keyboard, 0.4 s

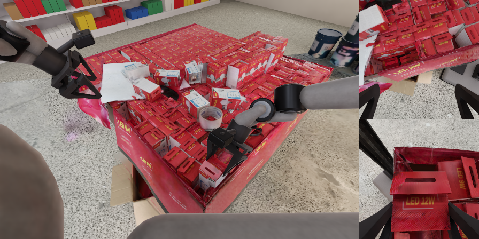R 98 446 244, -46 74 -49, -68 6 73, 55. L -238 287 402, 52 82 25, 43 1 -90, 89. Base. Camera 500, -1 73 69, 100 1 0

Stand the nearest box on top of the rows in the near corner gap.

R> d3 f11 w1 x1
